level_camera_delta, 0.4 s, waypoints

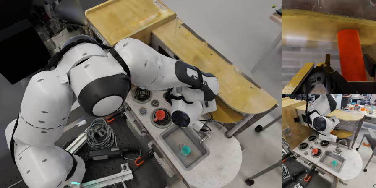R 313 864 499, 50 60 62, -78 0 63, 59. Camera 1152, 0 86 50, 100 0 0

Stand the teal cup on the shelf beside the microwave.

R443504425498497502500
